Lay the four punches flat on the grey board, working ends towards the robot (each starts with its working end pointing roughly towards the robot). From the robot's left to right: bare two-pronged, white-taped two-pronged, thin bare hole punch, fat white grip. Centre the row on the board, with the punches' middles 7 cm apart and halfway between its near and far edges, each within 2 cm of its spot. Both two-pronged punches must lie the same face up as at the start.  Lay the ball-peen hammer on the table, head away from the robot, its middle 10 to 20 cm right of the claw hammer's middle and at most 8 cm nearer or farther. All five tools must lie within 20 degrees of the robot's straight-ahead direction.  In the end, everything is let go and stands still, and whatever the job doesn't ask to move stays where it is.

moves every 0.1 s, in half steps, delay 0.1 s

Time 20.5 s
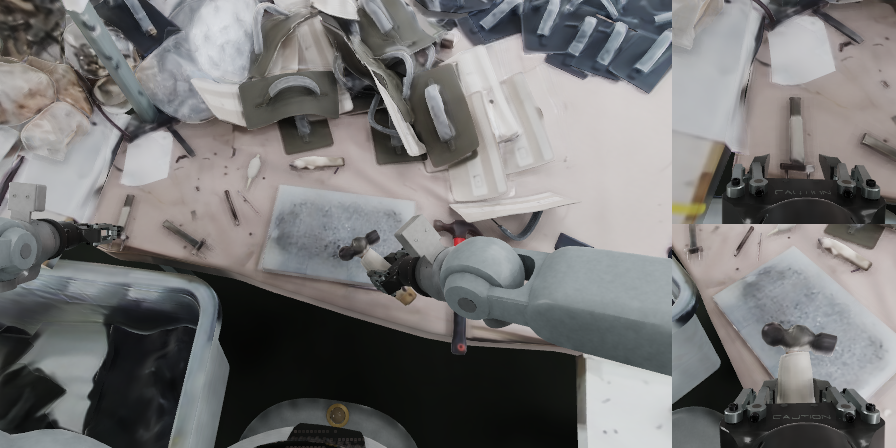C565 R518690315466587535573500569038e614577255 L383705341503587550600500493056e386560262

R497494506
R498494504
R498496504
hold
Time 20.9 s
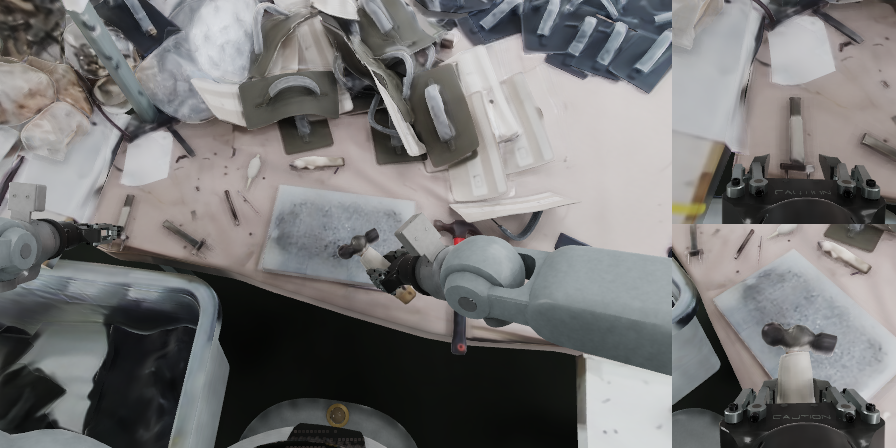C565 R518689316466587536573500569038e614577255 L383705341503587550600500493056e386560262

hold
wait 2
R504504500e502500498
R516512500498506500490e501494494
R538522500496512500490e499488490
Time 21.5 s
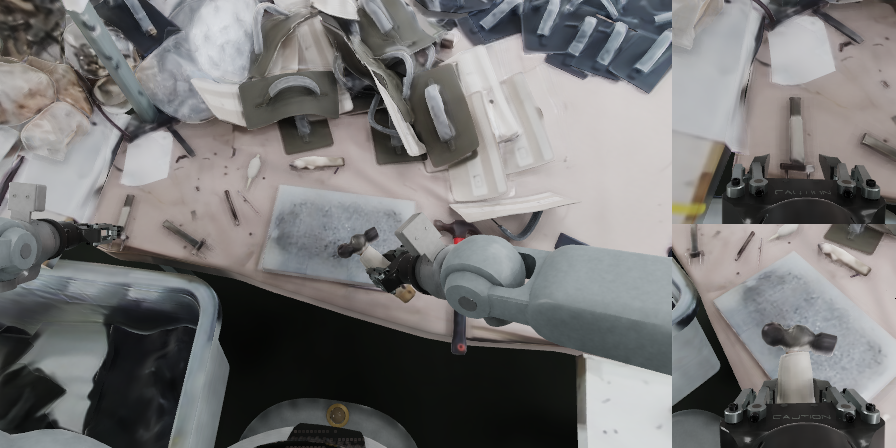C565 R520690316466587536575501567038e614576254 L383705341503587550600500493056e386560262

R559532504494516499490e498480484
R577538504492522499490e498478482
R595540506492528499490e497474476
R609540502494530499490e497470472
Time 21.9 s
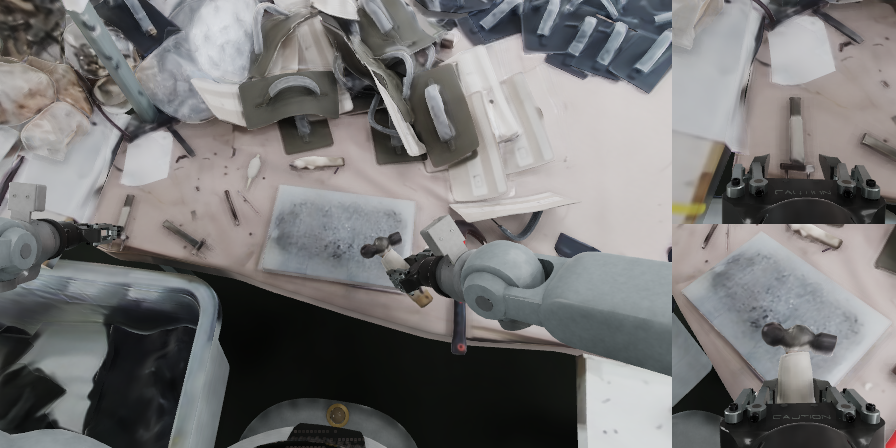C565 R536698317472589537584504553038e613571250 L383705341503587550600500493056e386560262

R623538503496534498490e497468470
R635536497498536498490e497468468
R644530494500536498490e496470466
R648524488500536498490e496472464
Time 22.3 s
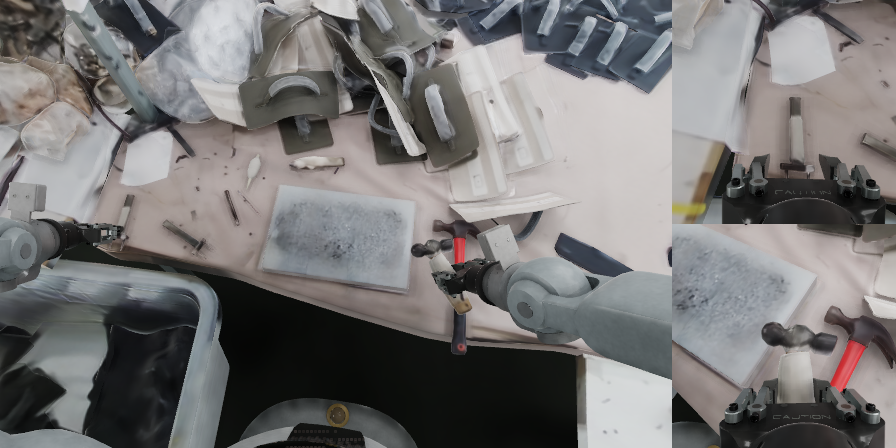C565 R559704317481589541594505534038e613566245 L383705341503587550600500493056e386560262

R647516486502536496490e496474466
R643510480504536496490e497476468
R632506475506532495490e497478468
R616502473504528496490e497482472
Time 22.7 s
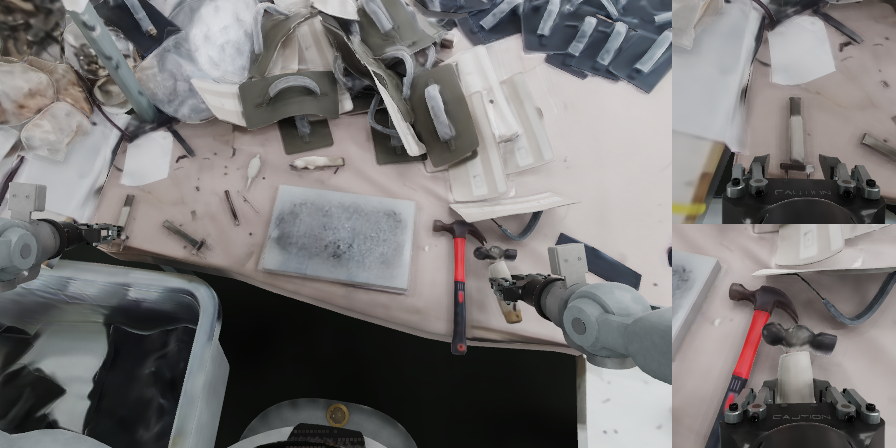C565 R587706314494588548600502510038e612561239 L383705341503587550600500493056e386560262

R596500475504522498490e497486476
R574498482504516498490e498490482
R547500485502510498490e499494490
R519500492e500496496
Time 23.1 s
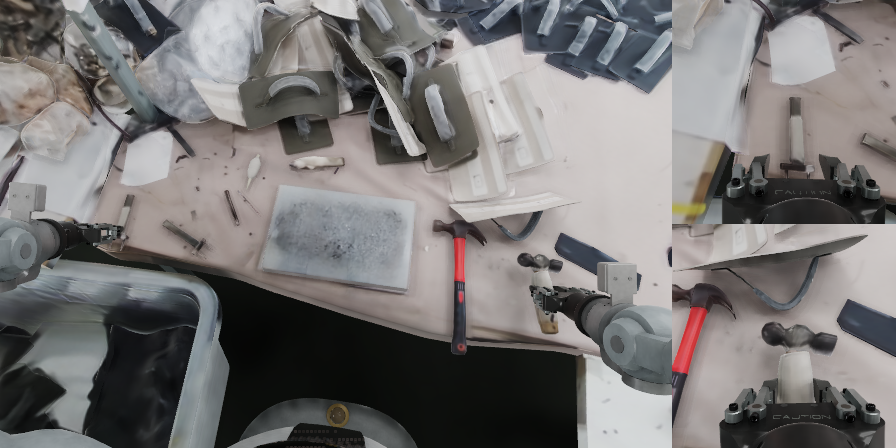C565 R602706310501587550600501498038e612559235 L383705341503587550600500493056e386560262

R506500497
hold
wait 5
R500510496
R498518496
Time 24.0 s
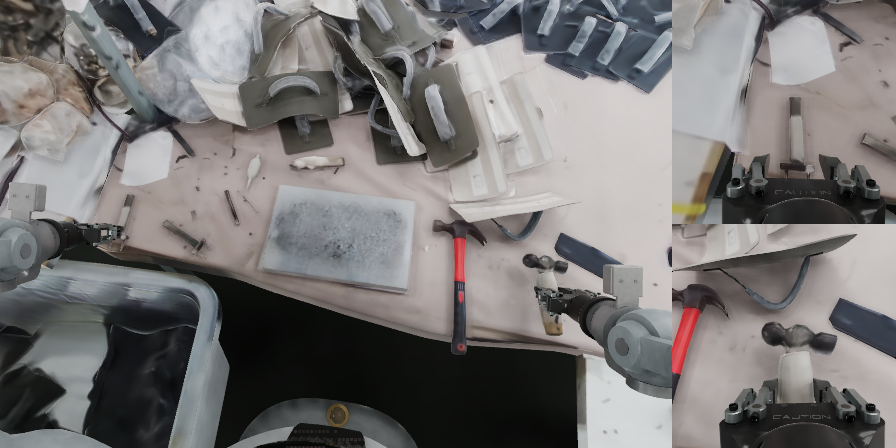C565 R603706310501586550600500497038e612560235 L383705341503587550600500493056e386560262

R498524496
R496524498
R498526498
R496526498
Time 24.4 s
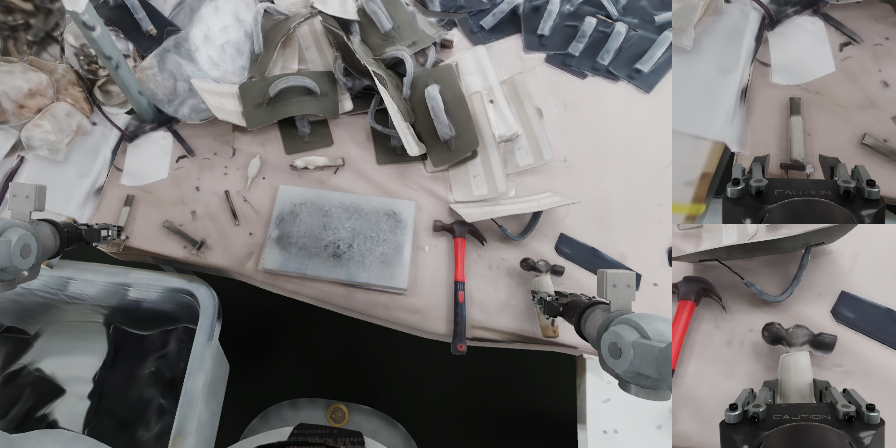C565 R602711309501587550600500497038e614563237 L383705341503587550600500493056e386560262

R498520498
R498516498
R498510500500500500520
R498504500500500500520
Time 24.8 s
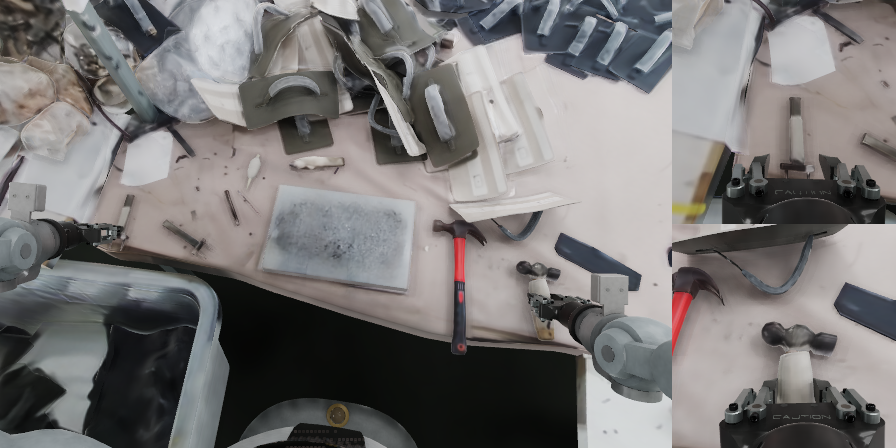C565 R602714310501586551600500497045e615565239 L383705341503587550600500493056e386560262

R500504498500500500517
R499506492498500500506
R499506492
R499506492
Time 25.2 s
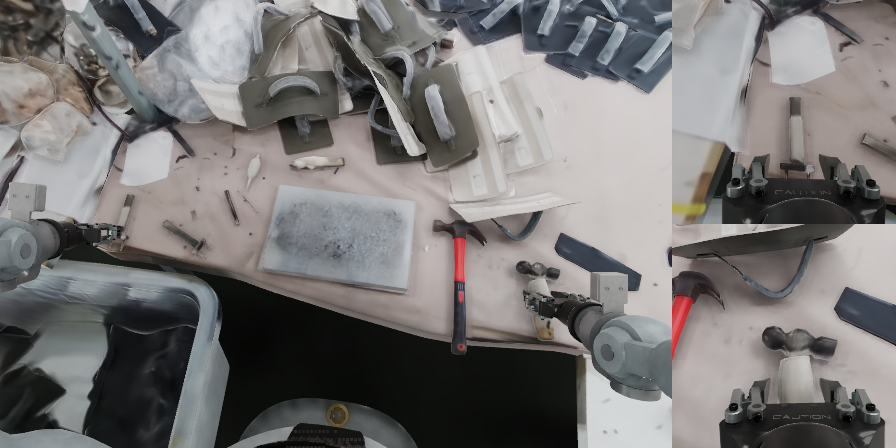C565 R602714310501586551600500497056e615565239 L383705341503587550600500493056e386560262

R499506494
R500496496
R500488496
R497460492
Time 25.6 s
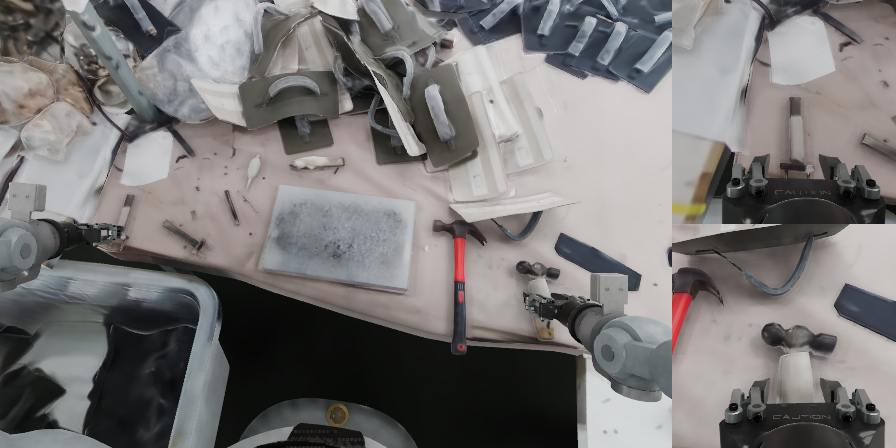C565 R602713309501586550600500497057e614563237 L383705341503587550600500493056e386560262

R496438484
R494432466
R491438451
R488440443
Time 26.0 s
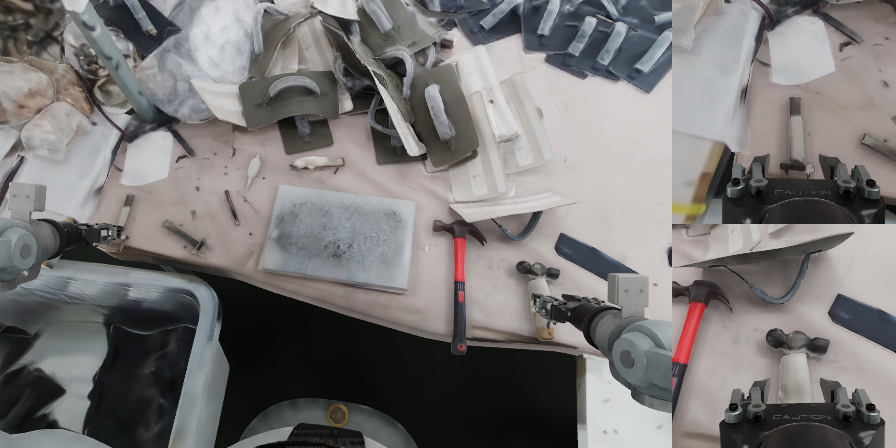C565 R601700303501587550600500497057e608553230 L383705341503587550600500493056e386560262

R490440443
R494464464
R497490488
hold
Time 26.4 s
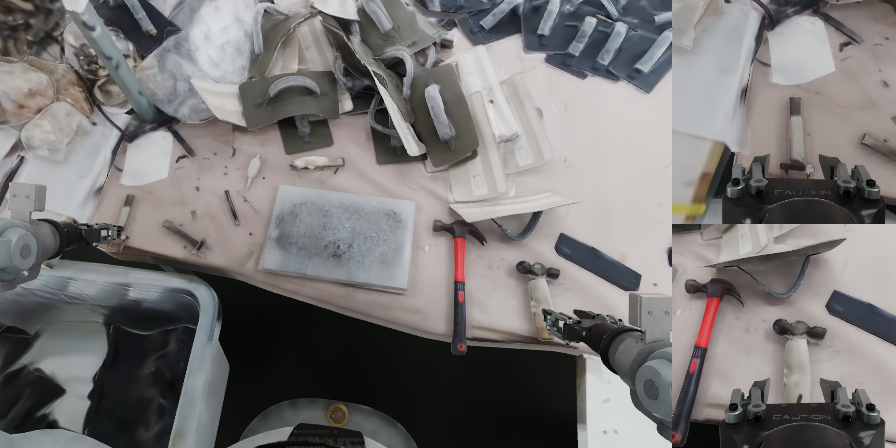C565 R600693296501586550600500497057e601545222 L383705341503587550600500493056e386560262

hold
hold
L503506508500500500486
L504510518500500500486
L500512522500500500490
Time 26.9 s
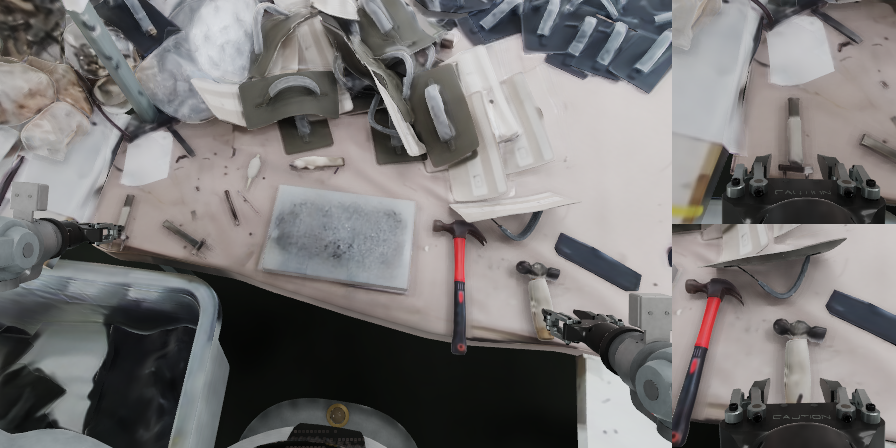C565 R600693296501586550600500497057e601545222 L384707342504587549600500493045e385561263

L498512522
L498514520
L500516518
L498516518
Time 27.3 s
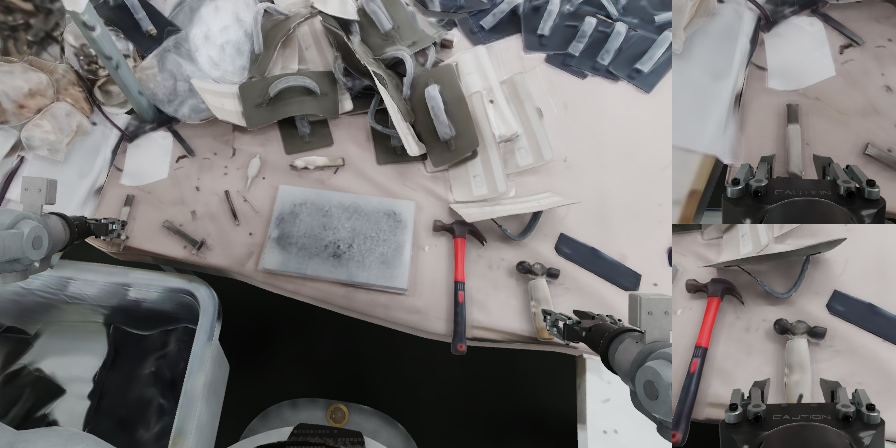C565 R600693296501586550600500497057e601545222 L385710347504587549600500492043e384565266

L498516518
L498518516
L499520512
L499518508
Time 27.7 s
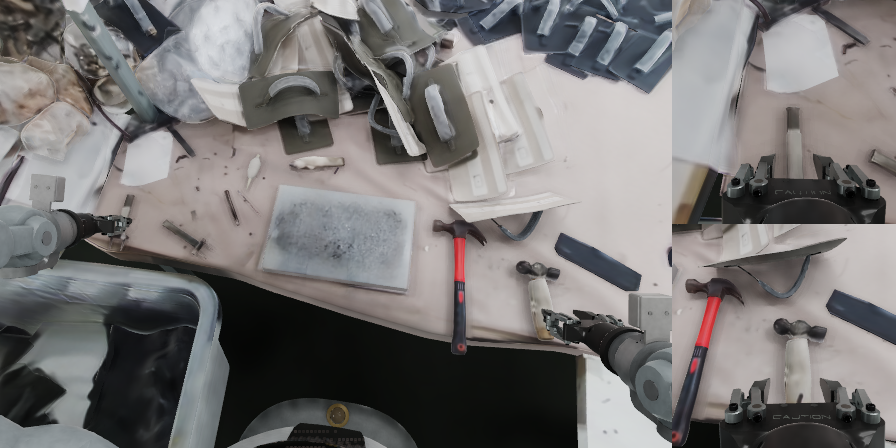C565 R600693296501586550600500497057e601545222 L385714349504587549600500493043e383569269

L497514508
L497508506502500500460
L496502504502500500460
L496502500500500500470
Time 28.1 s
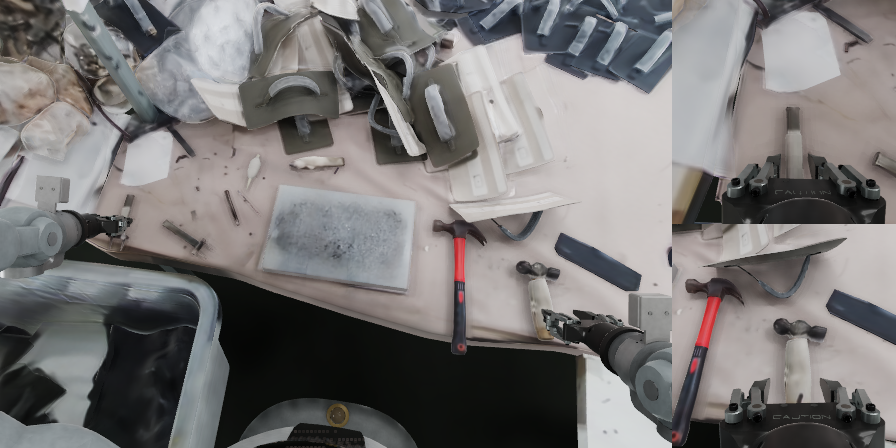C565 R600693296501586550600500497057e601545222 L385715350504587550600500493019e383570270

L496500500500500500482
L498494500500500500482
L498486500500500500482
L504466500
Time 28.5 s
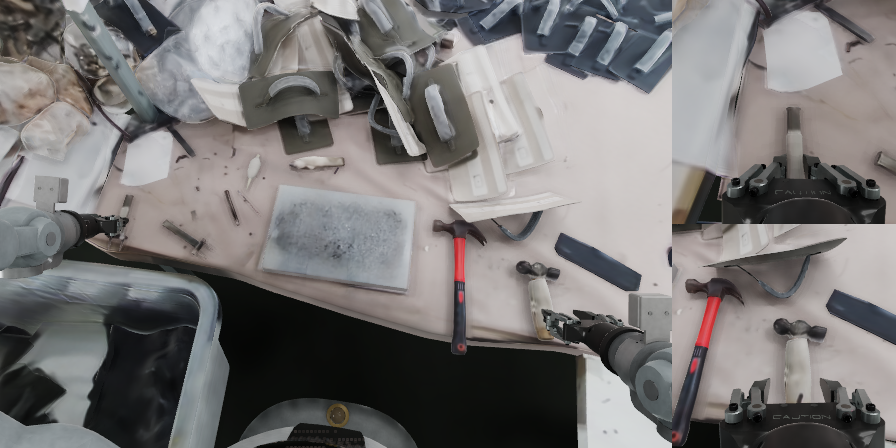C565 R600693296501586550600500497057e601545222 L384714350504587550600500493019e383569269

L506448501
L516440500
L522438500
L518464498
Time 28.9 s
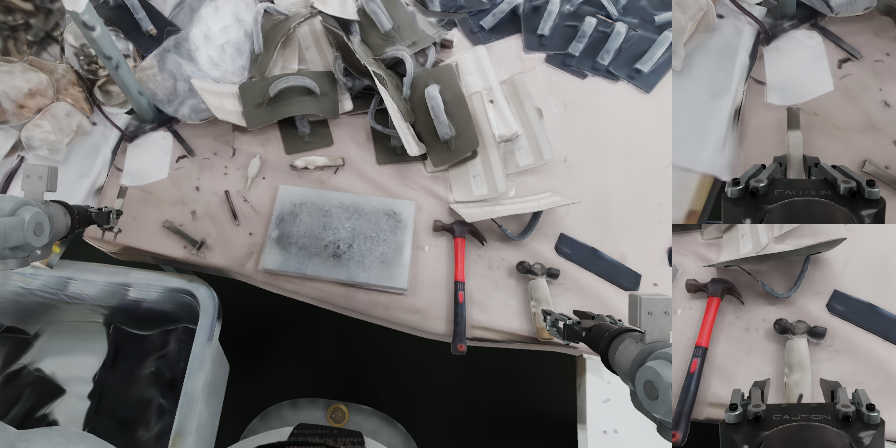C565 R600693296501586550600500497057e601545222 L387703350504587550600500493019e386563265

L506490499
L502502496
hold
hold
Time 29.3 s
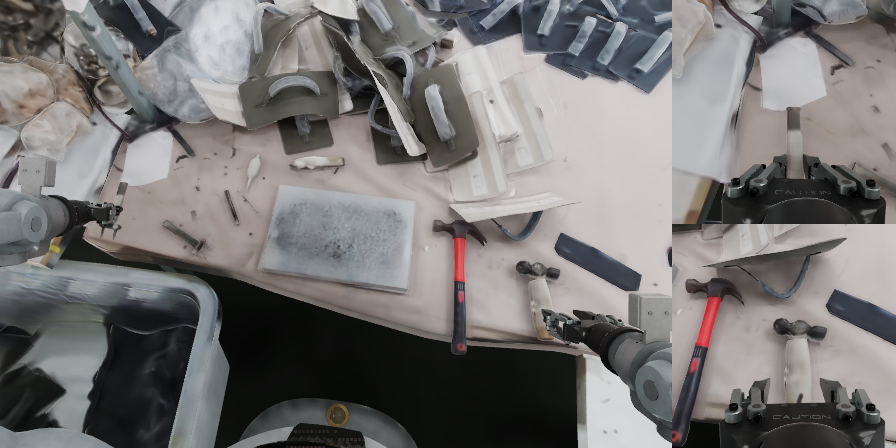C565 R600693296501586550600500497057e601545222 L388701350504587550600500493019e387560264

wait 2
L507498505e502498504
L522496518502500504490e507500511
L544492537505502506490e515500523
L572490550509506505490e522502532
L595488558509506507490e527506541
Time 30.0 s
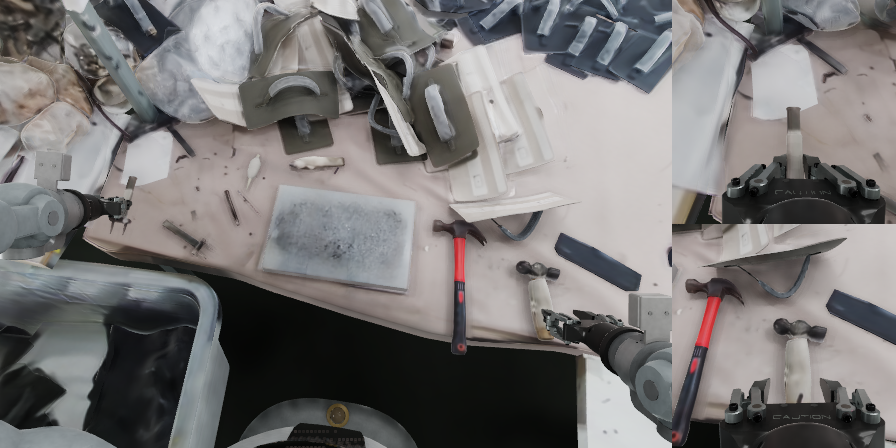C565 R600693296501586550600500497057e601545222 L395700356501585553600503492019e390561269

L621492557509506505490e532510549
L645494553509508505490e536516554
L659500537506506503490e539520558
L677502521506506499490e543526560
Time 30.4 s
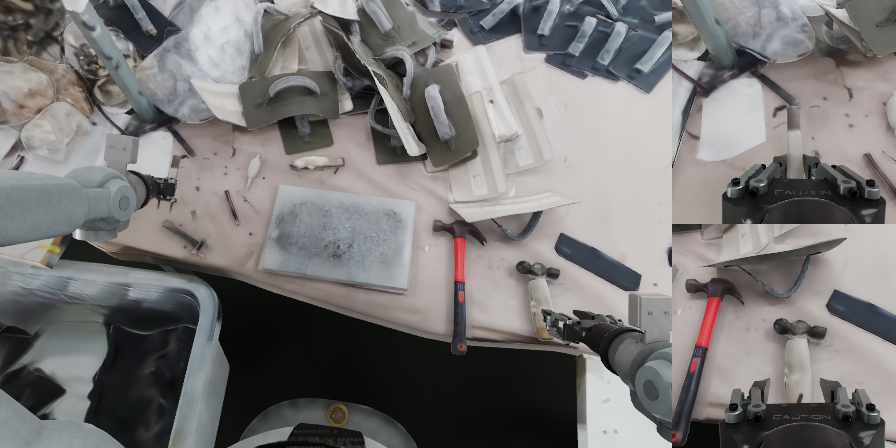C565 R600693296501586550600500497057e601545222 L422700367499582557599508490019e397564279

L683504502502506498490e545532561
L685508480500506496490e545536559
L681506462497506494490e544542556
L671508441493504495490e542544552
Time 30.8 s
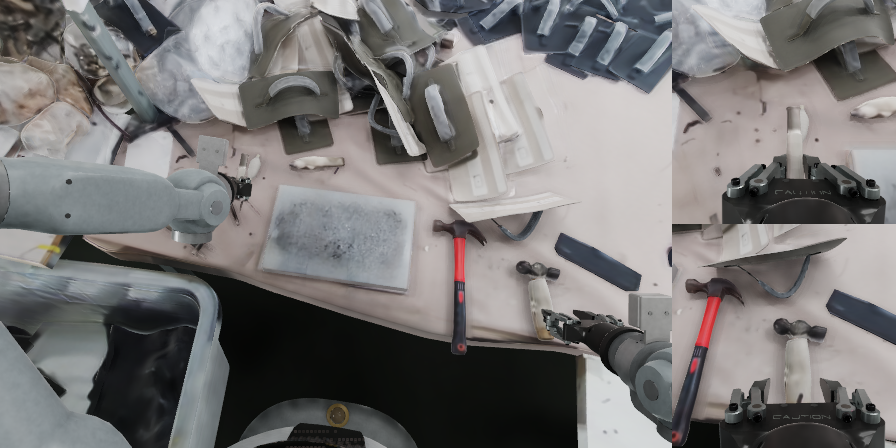C565 R600693296501586550600500497057e601545222 L463702362502582557599506487019e407573293

L654502435493502493490e539546546
L637500429491504493490e537544540
L613498431491502495490e532540533
L590496438491502495490e527534525
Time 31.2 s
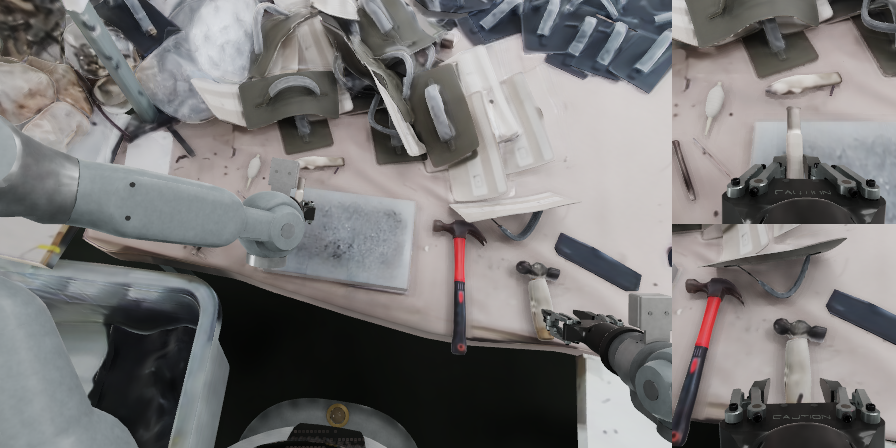C565 R600693296501586550600500497057e601545222 L488702348505586551599502486019e413581300

L565496451493502495490e518524518
L537494474e511514509
L515498488e504506504
L504498498
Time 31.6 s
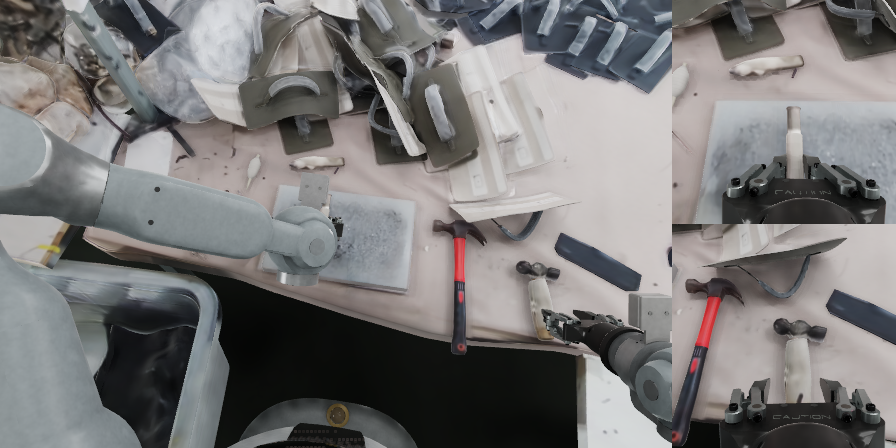C565 R600693296501586550600500497057e601545222 L495701343507587550599500486019e416584303

hold
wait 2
L500508500
L498518498
L498524498e485540508
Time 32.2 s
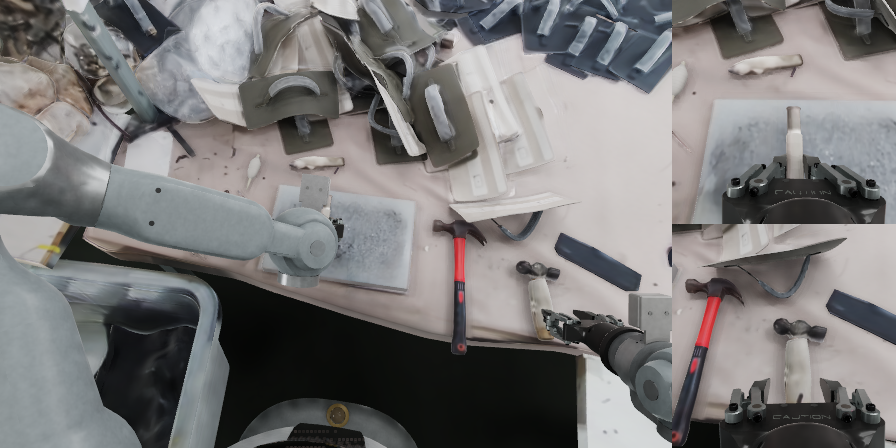C565 R600693296501586550600500497057e601545222 L495703342507587550599500486019e416586303

L498522500e481548508
L498522500
L498520502
L498518504
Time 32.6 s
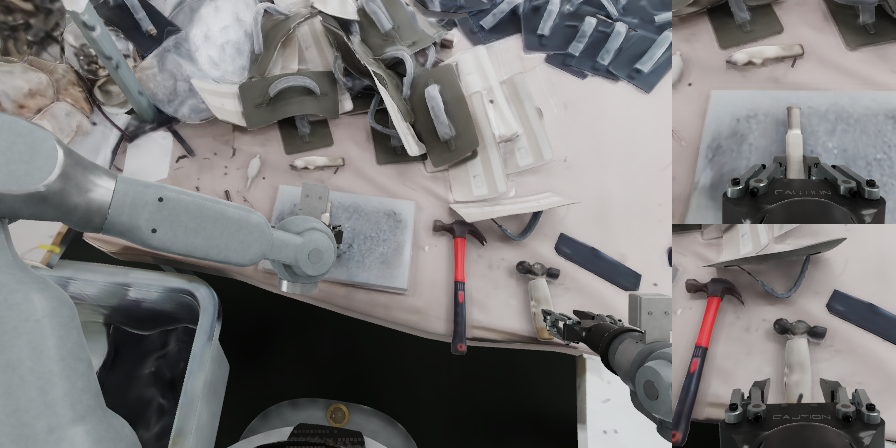C565 R600693296501586550600500497057e601545222 L494708342507587550599500486019e414593305

L498516504e490530503
L500508504500500500520e486530502
L498504502500500500520
L498498504500500500517
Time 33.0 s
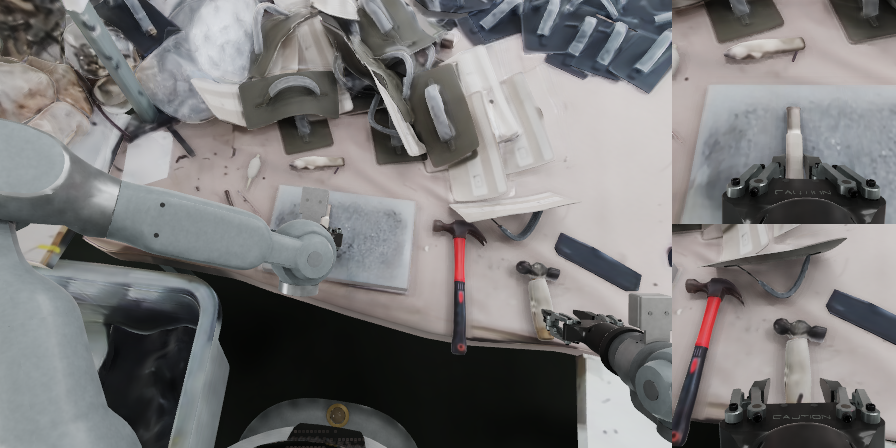C565 R600693296501586550600500497057e601545222 L495710342508586550599500485033e413596305

L498500502500500500506
L498488502
L498476502e483506494
L500454500e475498489
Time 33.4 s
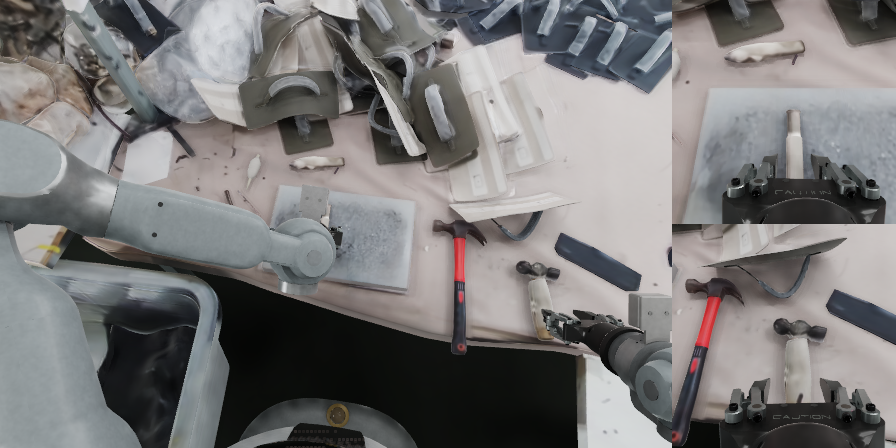C565 R600693296501586550600500497057e601545222 L494706342507587550599500486038e411595304

L502440498
L502458500
L500488500
L498504496
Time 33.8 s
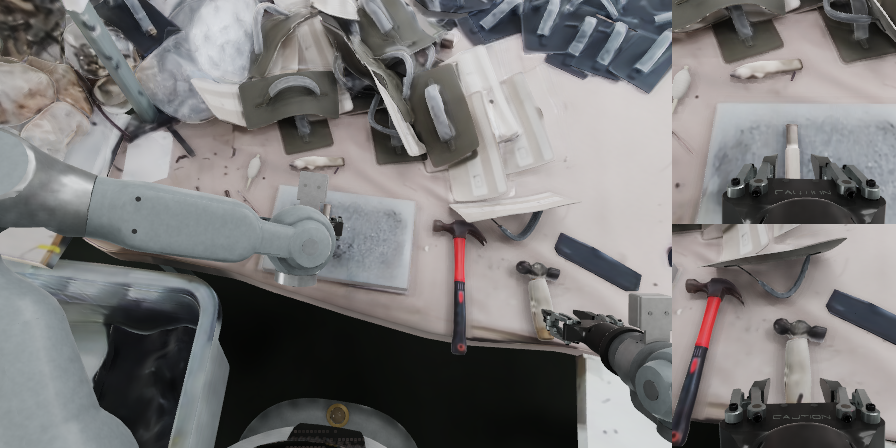C565 R600693296501586550600500497057e601545222 L495699342508586550599500486038e408594303

L498504496
L498502496
L500502498
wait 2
L469502509500488500500e485500494
L386504527502460500500e445504472
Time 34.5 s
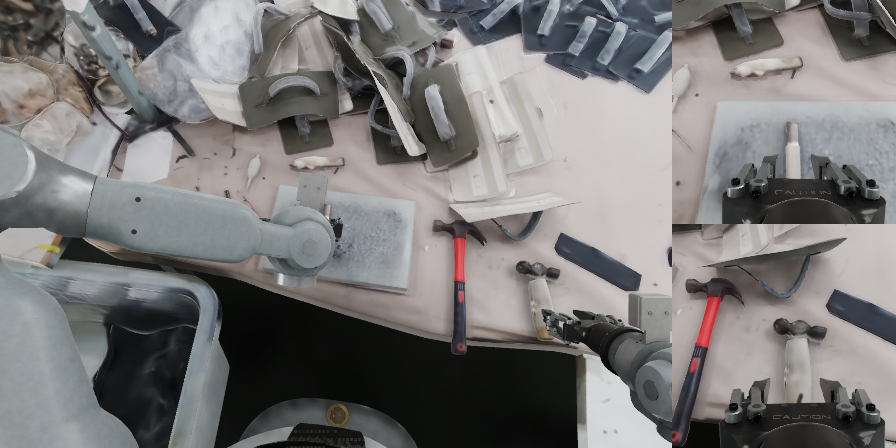C565 R600693296501586550600500497057e601545222 L488700344504586550600500494038e401595298

L292508529504428500500e397512441
L238518500502410500500e374520415
L240528456498408500500e379524403
L287528431496420498500e403522406
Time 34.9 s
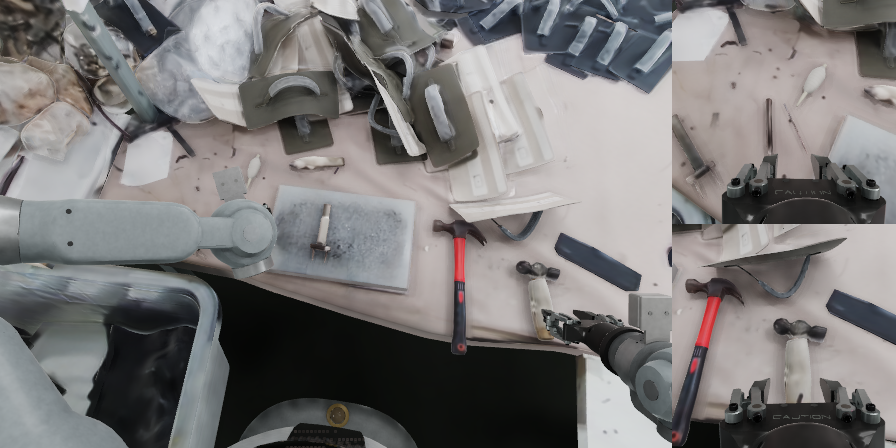C565 R600693296501586550600500497057e601545222 L442704343475586545588500548038e387597288

L373520440496450498500e441516436
L455506473498482498500e477506474
L496498496
L502498502
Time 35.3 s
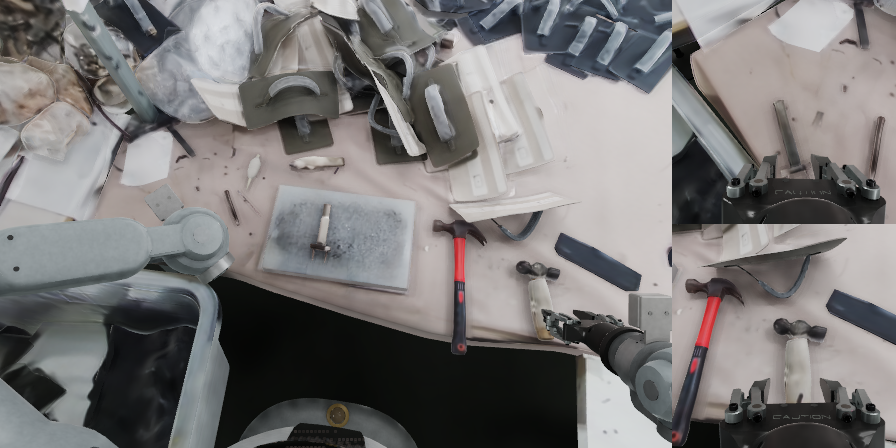C565 R600693296501586550600500497057e601545222 L426706335467587537575500566038e376600278

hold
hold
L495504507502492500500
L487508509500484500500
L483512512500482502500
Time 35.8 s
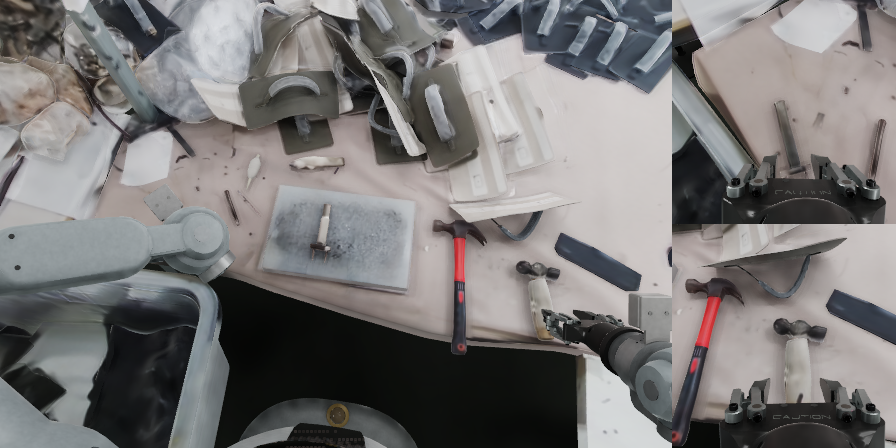C565 R600693296501586550600500497057e601545222 L424707336465587535570500571038e377601279

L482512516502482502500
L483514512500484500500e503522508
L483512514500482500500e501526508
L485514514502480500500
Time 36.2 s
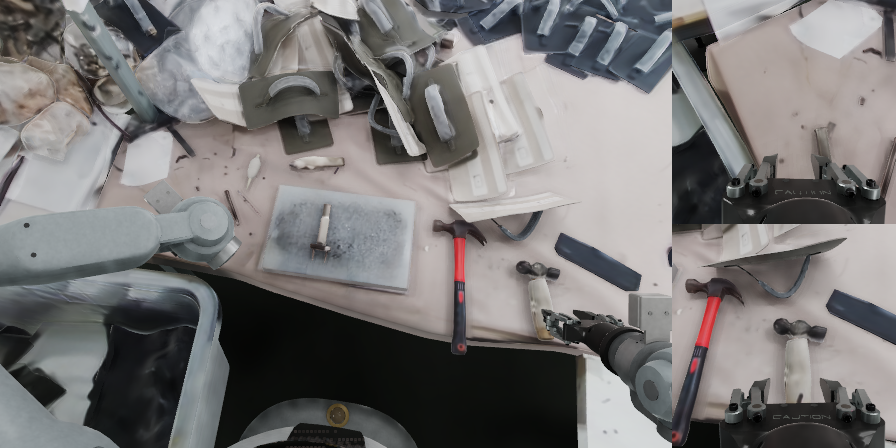C565 R600693296501586550600500497057e601545222 L421710337461587530562500579038e379603281

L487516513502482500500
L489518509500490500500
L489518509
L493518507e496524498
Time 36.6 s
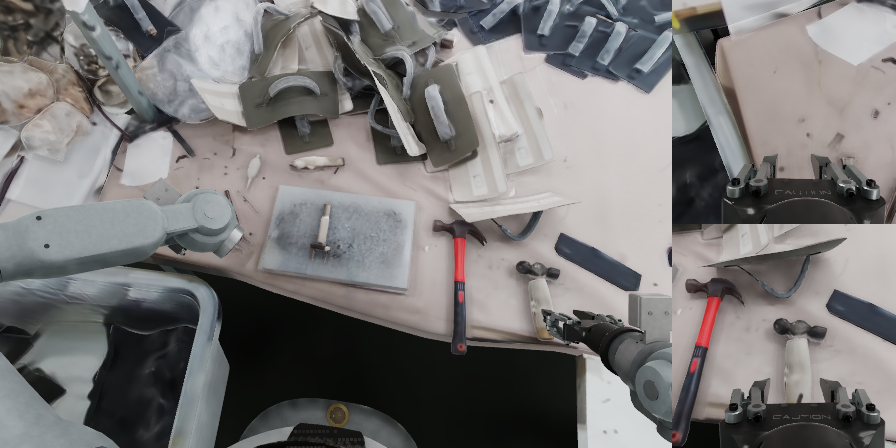C565 R600693296501586550600500497057e601545222 L419714339459587528555500583038e379606283

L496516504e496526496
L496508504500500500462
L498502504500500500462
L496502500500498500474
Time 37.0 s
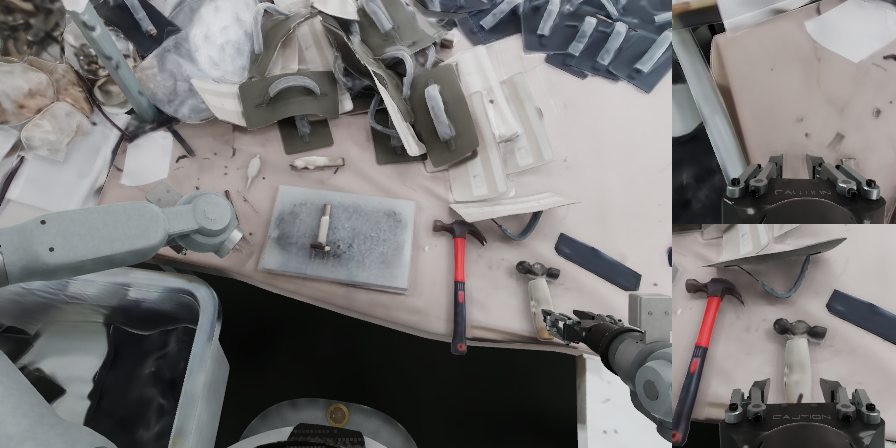C565 R600693296501586550600500497057e601545222 L419716340459587528556500583007e379609283

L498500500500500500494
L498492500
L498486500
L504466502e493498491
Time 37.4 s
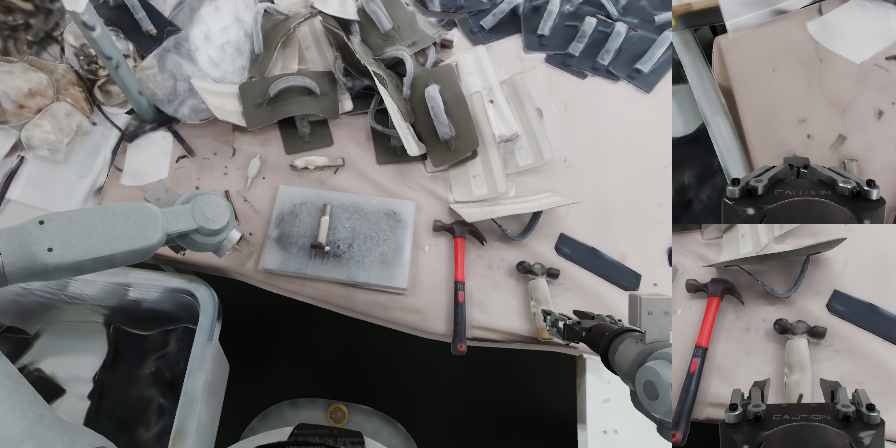C565 R600693296501586550600500497057e601545222 L418714340458587527555500583000e378608282

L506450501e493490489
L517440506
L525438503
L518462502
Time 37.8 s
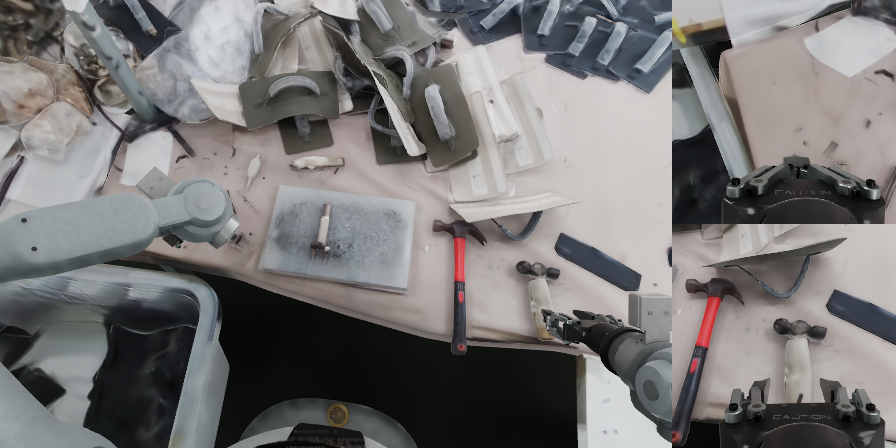C565 R600693296501586550600500497057e601545222 L421702340458587527555500583000e377606281

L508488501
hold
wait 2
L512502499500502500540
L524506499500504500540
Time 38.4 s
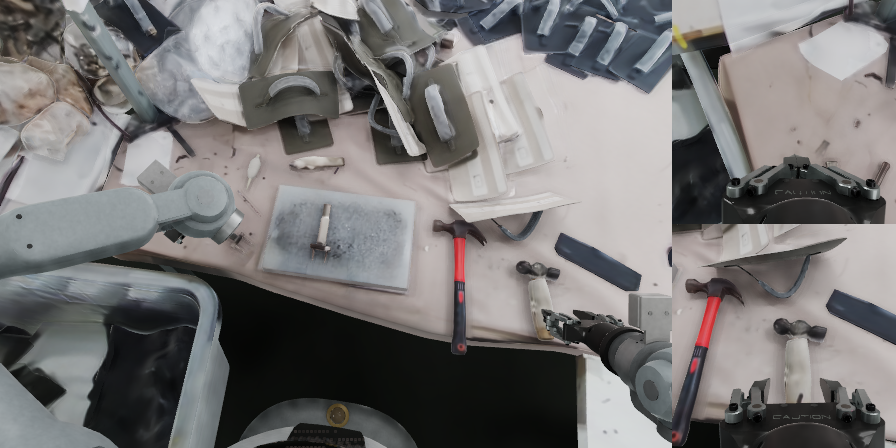C565 R600693296501586550600500497057e601545222 L422702340459587528556500583008e378604282

L532506499500506500533
L530504499500508500514
L530504501500508500500
L524504501
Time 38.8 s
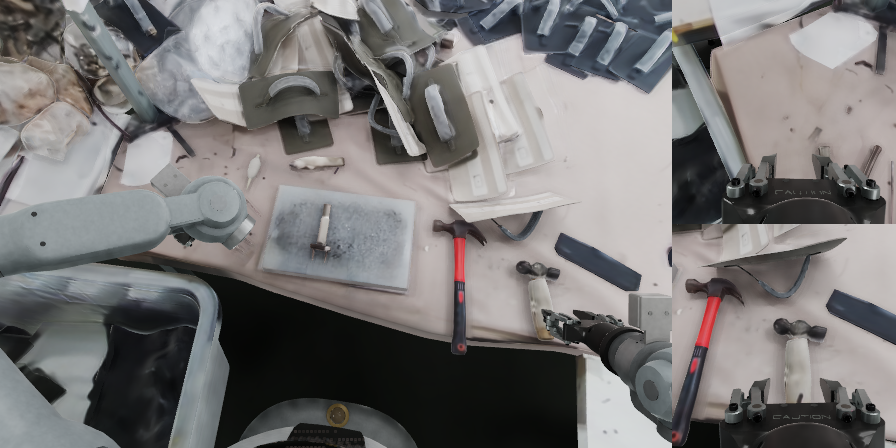C565 R600693296501586550600500497057e601545222 L428703339460587529560501580041e381605285

L524504501502504500500
L526504501502506500500
L528504501500506500500
L524502501500506500500
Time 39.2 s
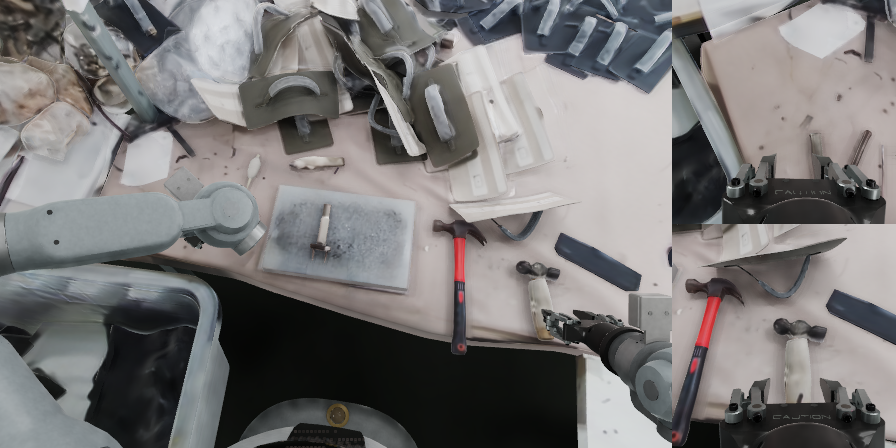C565 R600693296501586550600500497057e601545222 L433704339461587531562500578041e384605287

L520502502
L518502500502504500500
L518502500
L518502502500504500500e513492511
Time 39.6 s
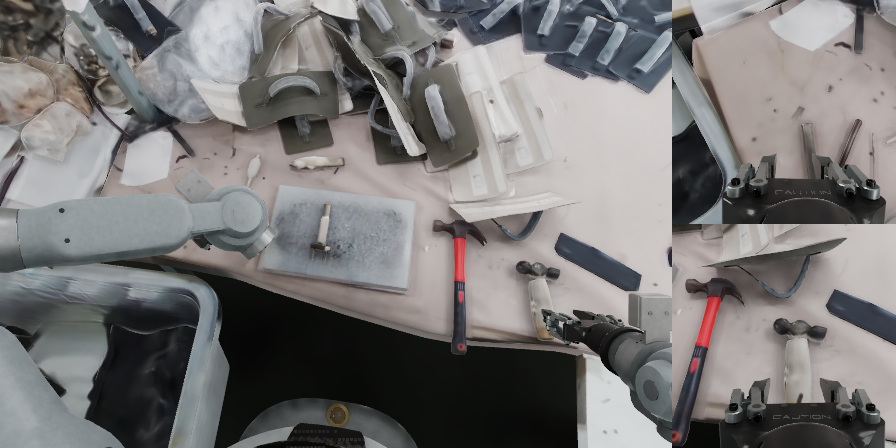C565 R600693296501586550600500497057e601545222 L436704339462587532564500577041e386605290

L516502502e511492509
L508500503
L506502503502502500500
L508502503
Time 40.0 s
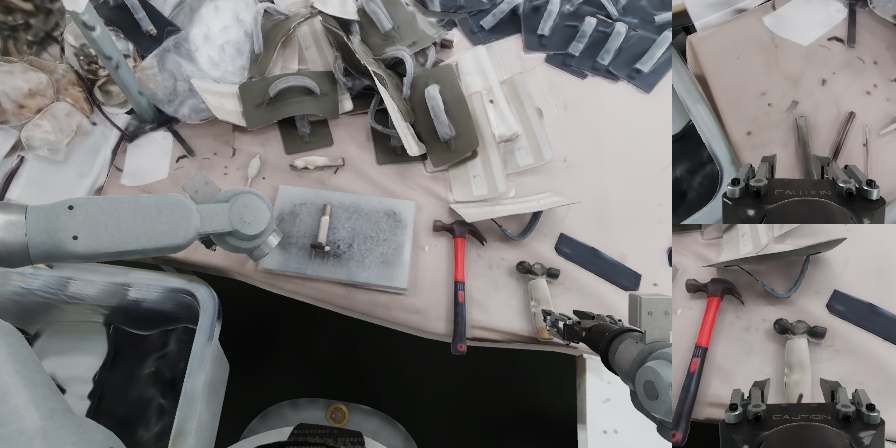C565 R600693296501586550600500497057e601545222 L439705339462587533566500575041e388604291

L510502501500504500500
L512502501
L512502501
L512500501
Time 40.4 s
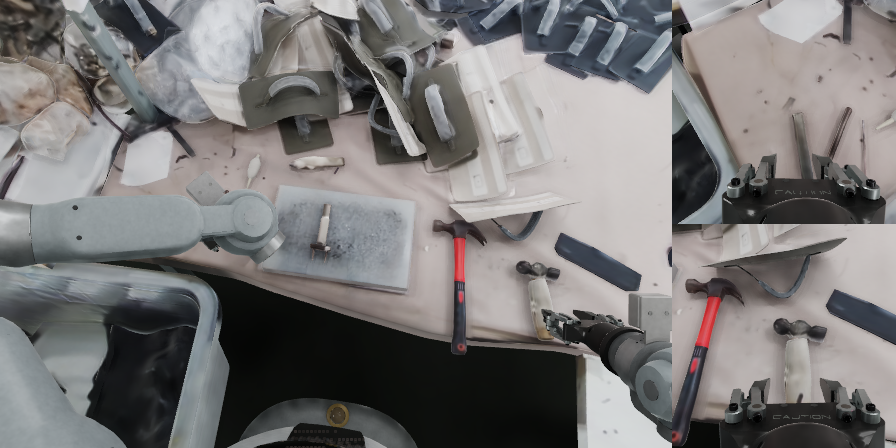C565 R600693296501586550600500497057e601545222 L440705339463587533567501574041e389604292

L512500501502502500500
L512502503
L512502501500504500500
L512502503
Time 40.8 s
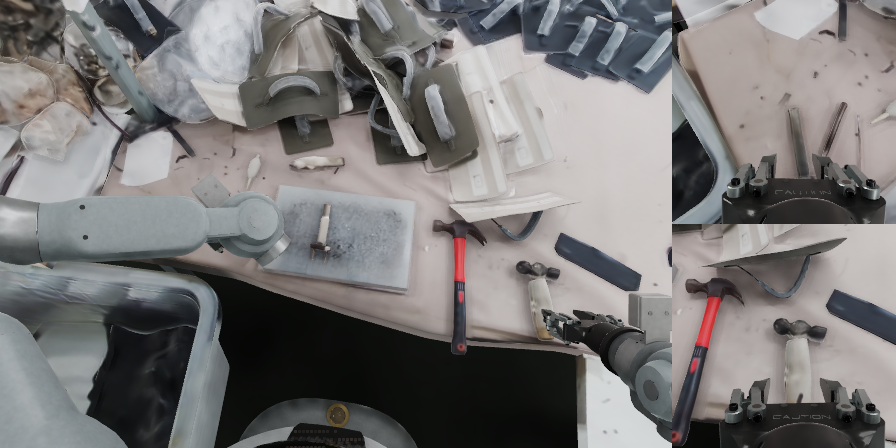C565 R600693296501586550600500497057e601545222 L442706339463587534568501573041e390604293

L510500503
L506500503
hold
hold
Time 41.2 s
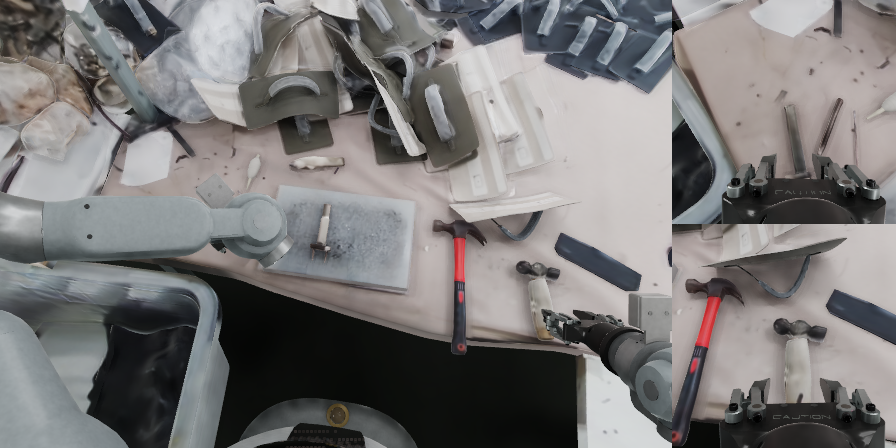C565 R600693296501586550600500497057e601545222 L444706339463587534569500573041e391605294

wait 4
L495506507
L487514511
L483518514
L481518514
L483518514
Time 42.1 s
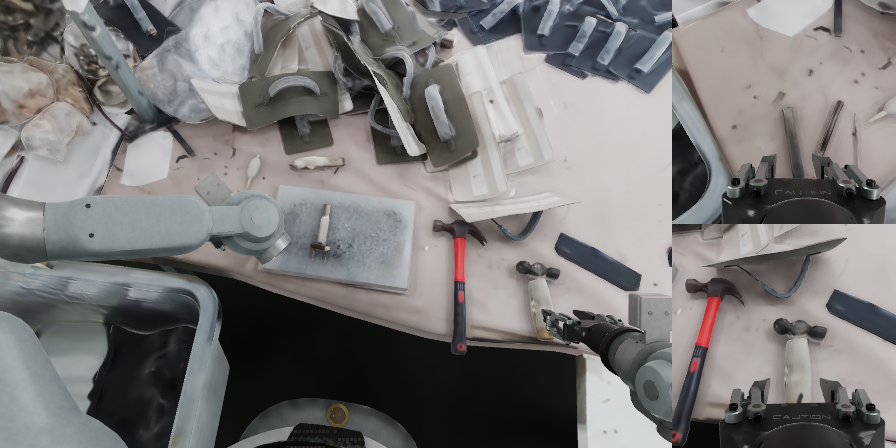C565 R600693296501586550600500497057e601545222 L441709342464587534569500573041e390607294

L483520512
L487524509
L487524509
L490520505
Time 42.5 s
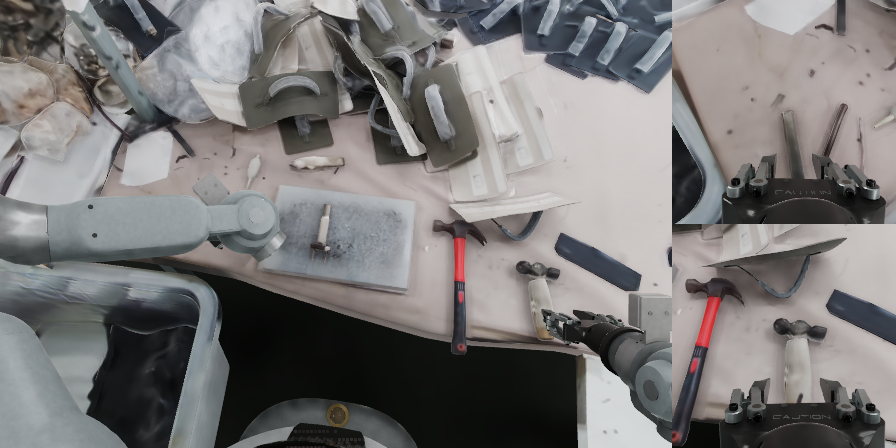C565 R600693296501586550600500497057e601545222 L439714343464587534569500573041e390609293

L494516505
L496508502500502500460e493516495
L498502502500502500460e491512495
L496502498500500500471
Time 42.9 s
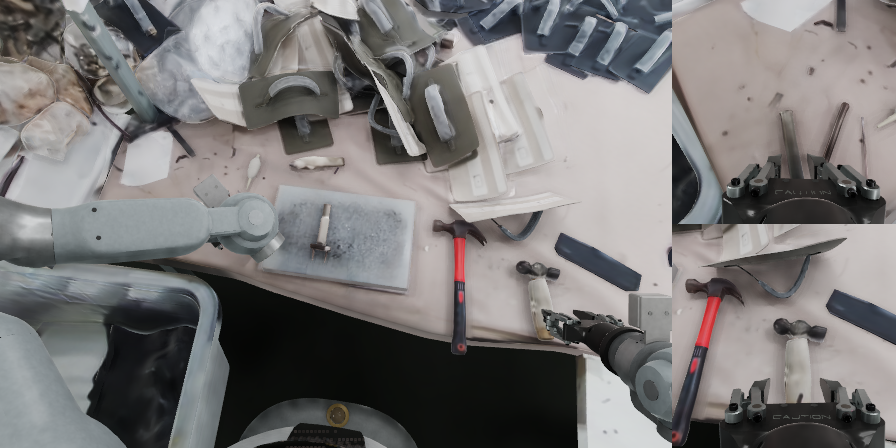C565 R600693296501586550600500497057e601545222 L439716344464587534569500572016e390611293

L498500498500500500485
L498492498500500500485
L498486498500500500485
L504464502
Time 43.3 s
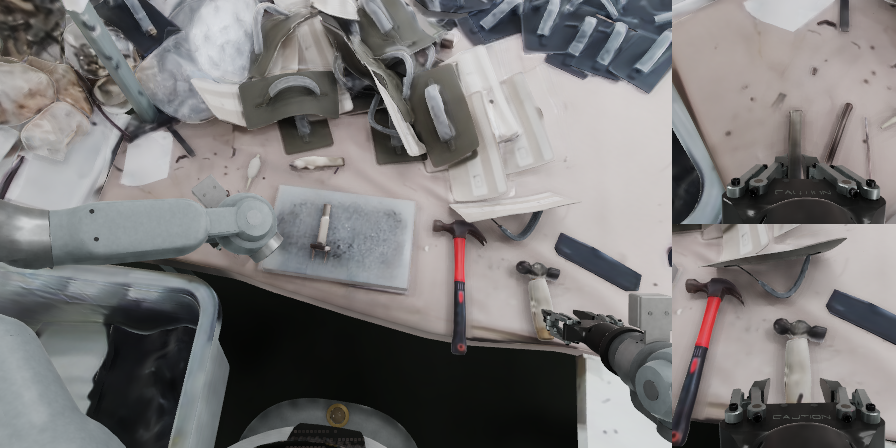C565 R600693296501586550600500497057e601545222 L438714344464587534569500572016e389609292

L506448501
L517438504
L522438500
L516462502
